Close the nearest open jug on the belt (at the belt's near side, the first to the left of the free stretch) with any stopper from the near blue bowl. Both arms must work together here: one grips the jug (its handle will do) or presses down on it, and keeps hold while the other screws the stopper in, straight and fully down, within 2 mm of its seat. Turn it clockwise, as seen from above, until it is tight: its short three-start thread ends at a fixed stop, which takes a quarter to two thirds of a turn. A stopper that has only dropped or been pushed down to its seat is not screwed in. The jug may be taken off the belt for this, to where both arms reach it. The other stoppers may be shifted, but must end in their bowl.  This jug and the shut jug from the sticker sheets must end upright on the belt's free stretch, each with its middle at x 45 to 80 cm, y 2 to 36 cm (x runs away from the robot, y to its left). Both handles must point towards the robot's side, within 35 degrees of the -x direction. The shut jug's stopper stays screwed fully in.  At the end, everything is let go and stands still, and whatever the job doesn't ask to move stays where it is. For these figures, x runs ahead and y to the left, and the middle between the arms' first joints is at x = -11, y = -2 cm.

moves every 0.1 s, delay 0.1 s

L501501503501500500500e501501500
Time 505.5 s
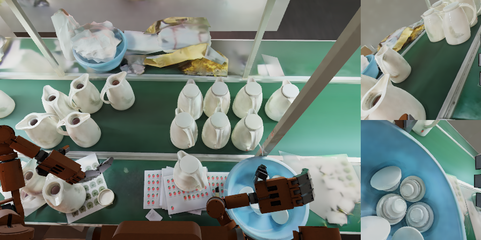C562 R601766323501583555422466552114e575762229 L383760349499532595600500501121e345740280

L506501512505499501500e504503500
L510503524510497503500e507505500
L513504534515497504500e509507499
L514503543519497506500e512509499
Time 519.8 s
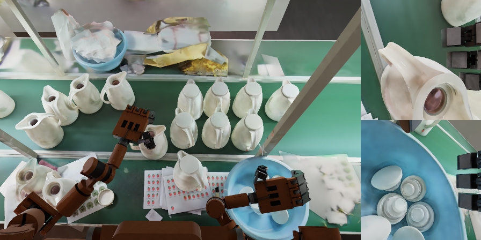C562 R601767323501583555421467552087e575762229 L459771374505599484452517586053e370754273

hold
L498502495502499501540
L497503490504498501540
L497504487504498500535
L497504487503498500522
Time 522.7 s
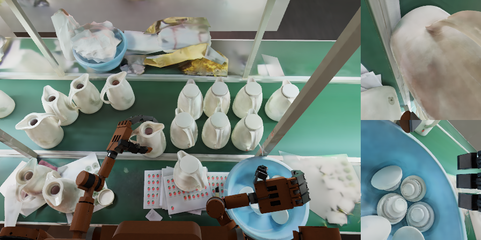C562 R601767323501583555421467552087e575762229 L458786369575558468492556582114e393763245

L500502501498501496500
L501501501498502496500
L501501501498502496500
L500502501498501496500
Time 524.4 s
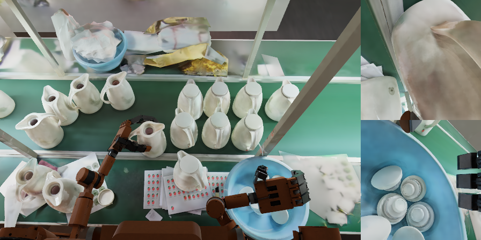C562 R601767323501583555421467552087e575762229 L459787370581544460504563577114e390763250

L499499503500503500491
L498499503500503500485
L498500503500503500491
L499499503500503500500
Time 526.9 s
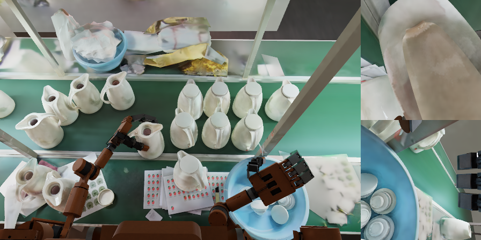C562 R595747333520585549405505530087e589763229 L457786373576542450514564576089e382761261

R456439497496484451500e556496503
R455451488498488456500e550493502
R463466485500492465500e539492501
R476481488501495479500e525494500
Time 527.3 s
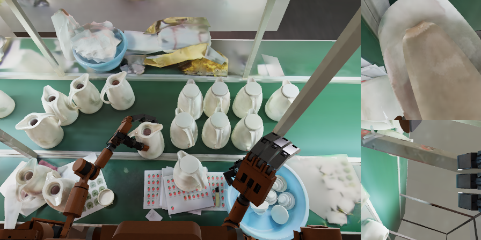C562 R577724331560560553425566510087e609762230 L457786373576542450514564576089e382761261

R491494495500498492500e510497500
R499498499
hold
hold
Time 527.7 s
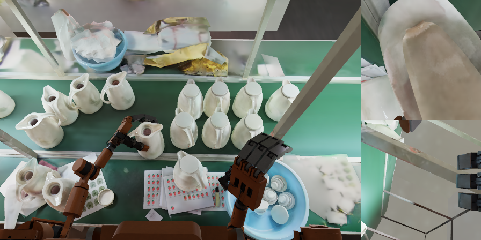C562 R573720329566552555434575508087e615761230 L457786373576542450514564576089e382761261

hold
R500502502499500499500e501500501
R502508508496501497500e503499501
R505515516492502494500e505499500
R507521523488502491500e507498500
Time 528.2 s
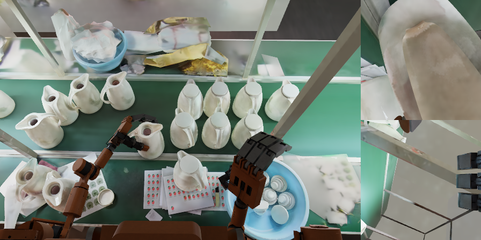C562 R574723331568552552437577505087e616760230 L457786373576542450514564576089e382761261

R507527527485502489500e509497500
R509532530483501487500e511496501
R509535531481500486500e513495500
R508536530481498485500e514494501
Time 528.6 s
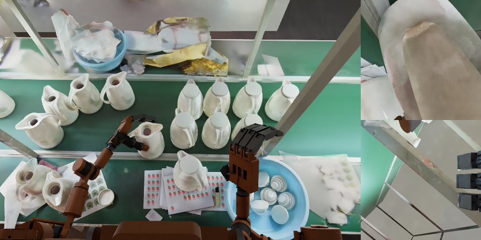C562 R577734343578549538451587488087e620759231 L457786373576542450514564576089e382761261

R505536529481495486500e515494501
R503533526483493486500e515493501
R499529523485491487500e515493501
R495523519487489488500e515492502
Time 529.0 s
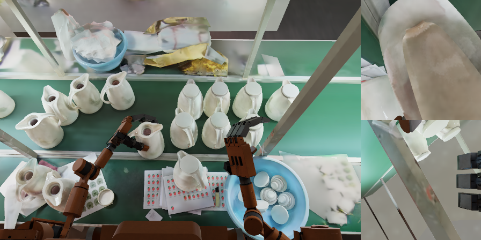C562 R580748355586540532473588462087e626756231 L457786373576542450514564576089e382761261

R491516515489487490500e516492501
R488509511492486492500e515492501
R485503507495485494500e514492501
R483496503497485496500e513492501
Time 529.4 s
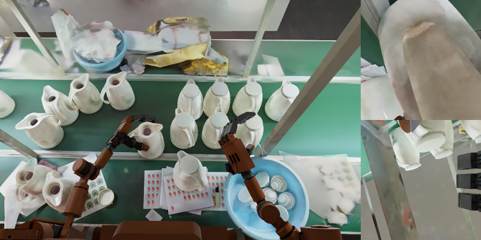C562 R576754361584533543494585447087e632753232 L457786373576542450514564576089e382761261

R484490501499487497500e511493501
R485488499501489498500e508494501
R488488498502490499500e505496499
R491489498502492499500e505496500
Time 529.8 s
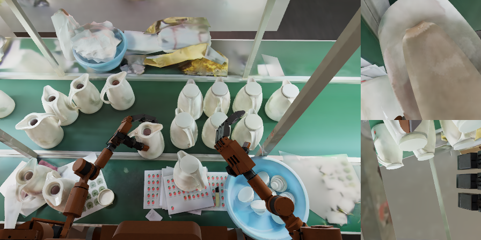C562 R569749361576528558509585448087e637750232 L457786373576542450514564576089e382761261

R493495498500495501500e504498501
R498497500e501499501
hold
hold
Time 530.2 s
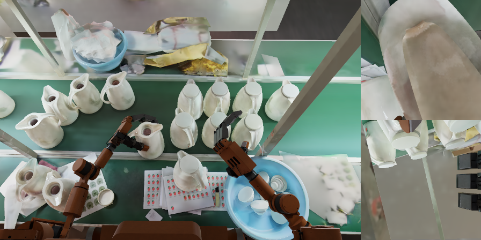C562 R567748360573528563512585449087e638749232 L457786373576542450514564576089e382761261

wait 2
R499501499e502499502
R493503497499499501500e500500501
R485507494497497503500e494504498
R479508491498496504500e489506495
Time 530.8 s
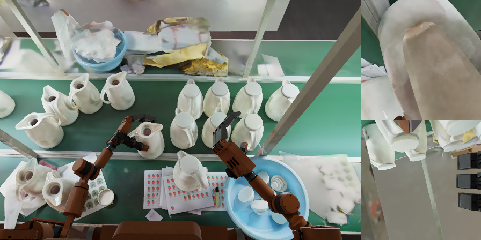C562 R565749359572530563512584447087e638749232 L457786373576542450514564576089e382761261

R474508488499495505500e486508492
R466509484497493509500e482509491
R464505483498493510500e479510489
R462499481499494512500e475510487
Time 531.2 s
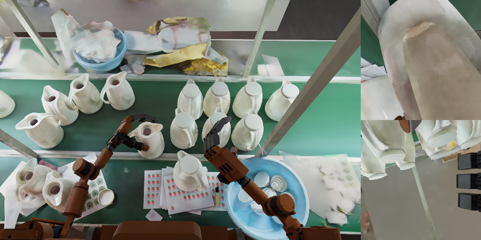C562 R553751354563536568509585447087e631753229 L457786373576542450514564576089e382761261

R463493481500495515500e473510485
R466487481501496518500e470509484
R474481483501499520500e469507482
R483476486502502521500e466506481
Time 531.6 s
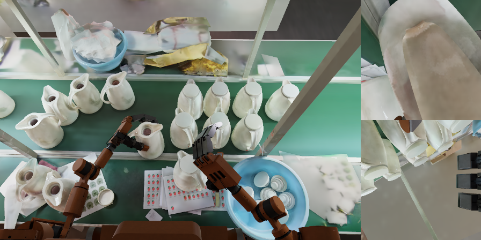C562 R539747347550547573493586449087e620757222 L457786373576542450514564576089e382761261

R494473489502506523500e464504479
R507475492502511525500e462502478
R521480496501515525500e462499479
R534489497498519525500e461497478
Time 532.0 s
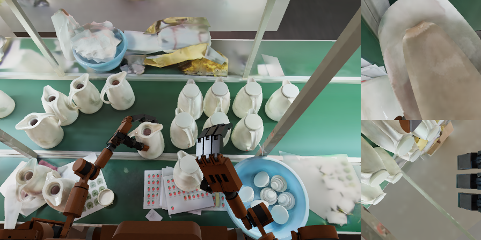C562 R539736342541559570459580456086e604758214 L457786373576542450514564576089e382761261

R544499496496522523500e461494478
R552513492494525522500e462491479
R557527486490528521500e461489480
R555539479487528518500e464488482
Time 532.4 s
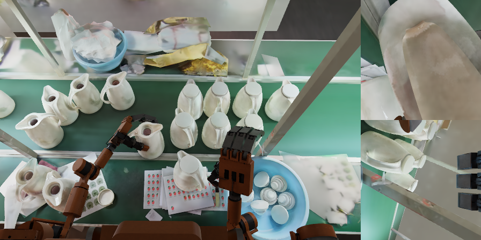C562 R559738340541576551424559474086e588755205 L457786373576542450514564576089e382761261

R551548471484528516500e465486484
R545554463482528515500e466485486
R536558456480526513500e470485488
R527557450479523512500e472484489
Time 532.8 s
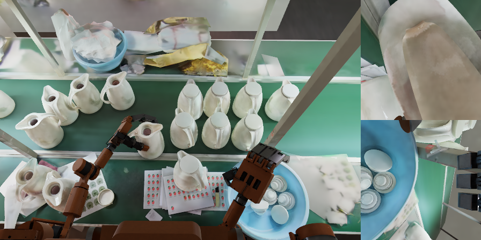C562 R580758326536592513407536499086e574750199 L457786373576542450514564576089e382761261

R518553448479520511500e475485490
R510546450481517509500e479487493
R504539454483514507500e481488495
R501529461485511505500e485490496
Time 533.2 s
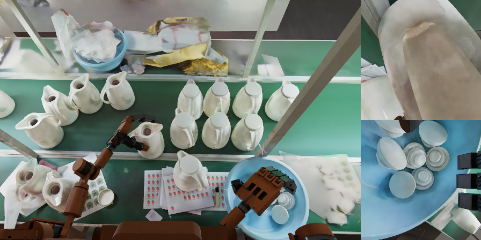C562 R587779305521595477405525517086e564744195 L457786373576542450514564576089e382761261

R499521471489508504500e489493497
R499512483494504503500e494496498
R499504494498502501500e498498499
hold
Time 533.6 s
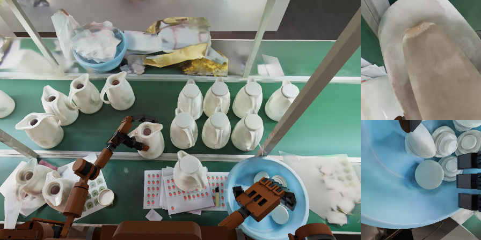C562 R587787294513592462405523523086e560741194 L457786373576542450514564576089e382761261

hold
hold
hold
R499514498499500503500e503501499
R498540494499500509500e507503500
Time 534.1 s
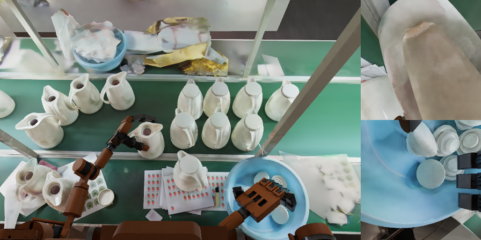C562 R587788294512592462406523524086e560741194 L457786373576542450514564576089e382761261

R498545492499501509500e507503500
R500523495499501504500e503502501
R501505499
hold
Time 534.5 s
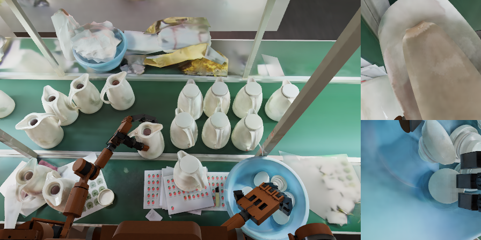C562 R587800292504592461404515525086e562742194 L457786373576542450514564576089e382761261

hold
hold
R501501501499501500500e499501502
R506503502e499503504
R508504502499502500500e500503504
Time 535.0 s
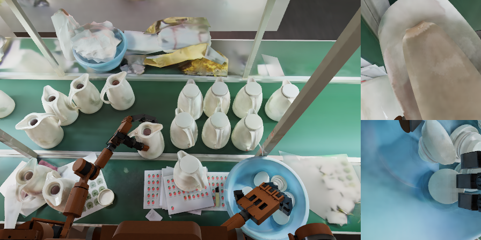C562 R588800292504592461404515525086e562742194 L457786373576542450514564576089e382761261

R504503501e500502503
hold
hold
hold
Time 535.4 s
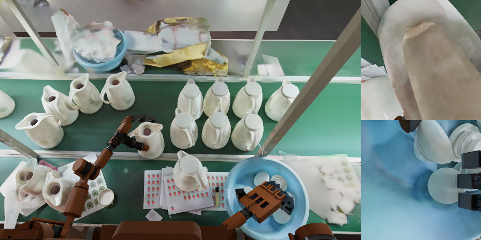C562 R589801293504592461405515526086e562743196 L457786373576542450514564576089e382761261

hold
R500501498500500501491
R500502497500500501491
R500502497499499500481e512506501
R500501499500499500481e515509503
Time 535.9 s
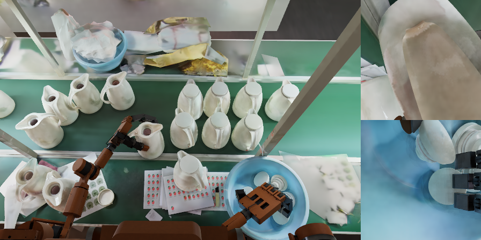C562 R589802292503591460405514526066e562743195 L457786373576542450514564576089e382761261

R500500500500500500495
R501500501500500500489
hold
hold
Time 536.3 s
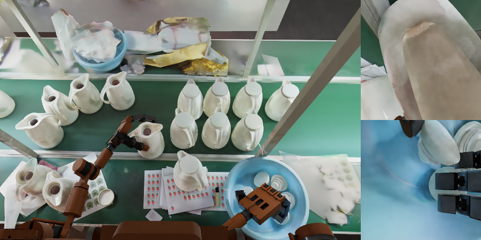C562 R589802291503591459404515525048e565745195 L457786373576542450514564576089e382761261

hold
hold
R499485501502500497500e499499499
R499457503505500492500e497496496
R499452503506500491500e497496496
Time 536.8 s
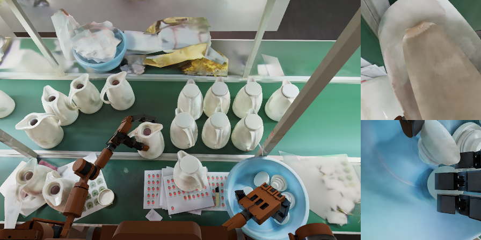C562 R589797292506592461405517525048e565745195 L457786373576542450514564576089e382761261

R499475502504500496500e499498498
R500495500
hold
hold
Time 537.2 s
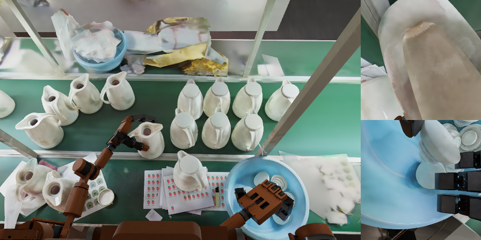C562 R589787293512593466406522526048e565745195 L457786373576542450514564576089e382761261

hold
R498496509501497498500e502504504
R493486534505490495500e510514514
R485471563509482489500e519525528
R477454585513475482500e527533542
R468439595516472476500e534535555
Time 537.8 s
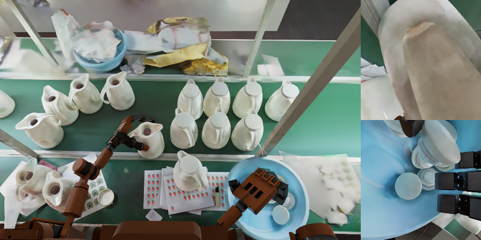C562 R584779311528593477406531511048e571751203 L457786373576542450514564576089e382761261

R462429592517472470500e537532565
R458423584517474465500e540525570
R458423572517479462500e540517573
R461431557516484463500e537508569
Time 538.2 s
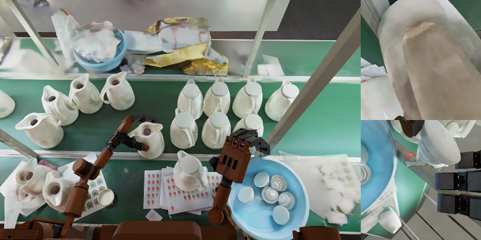C562 R568750348569571517430571489048e586763229 L457786373576542450514564576089e382761261

R468444543514489467500e533501559
R477459530511494474500e525497546
R487476517506497484500e515497527
R496490507502499494500e506498510
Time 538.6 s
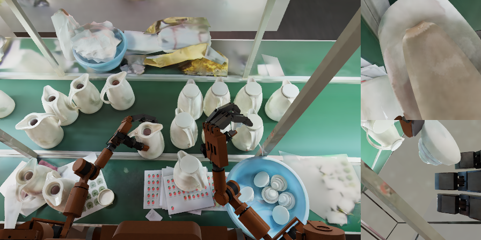C562 R556729365587531537468595496048e598764250 L457786373576542450514564576089e382761261

R500498502
hold
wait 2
R498501503499499502500e498500502
R493502514496496506500e493500507
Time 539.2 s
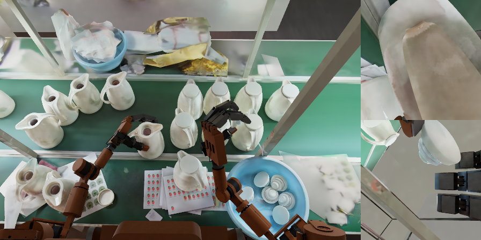C562 R556727366588528538471596496047e599764253 L457786373576542450514564576089e382761261

R484503526491493512500e487499513
R474502535488489517500e480498520
R461500537486484521500e477496523
R447495535485480524500e474494526
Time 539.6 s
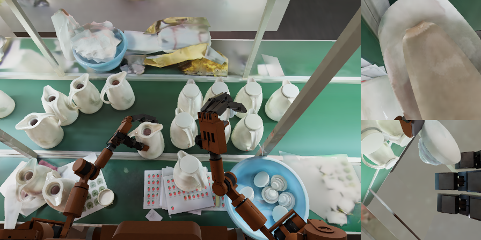C562 R547729378575550543454586478047e593763259 L457786373576542450514564576089e382761261

R435487529485476525500e472492527
R425477519487473525500e471490526
R422469507489472525500e472488524
R426463497491474522500e474488522
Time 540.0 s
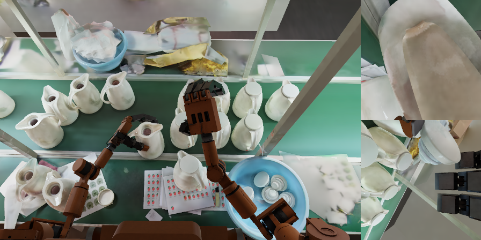C562 R519723389533581549442558443048e582759270 L457786373576542450514564576089e382761261

R437462491493477519500e478488518
R452468488496481514500e484491512
R472479491498488508500e491495507
R490492496499496503500e497498503
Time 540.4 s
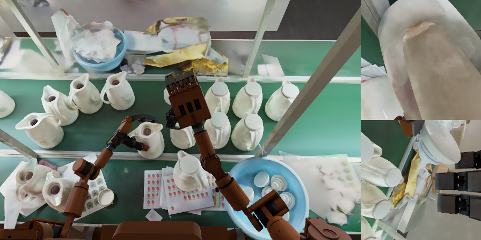C562 R495709385497589546451539422047e574755276 L457786373576542450514564576089e382761261

R498498499
hold
hold
hold
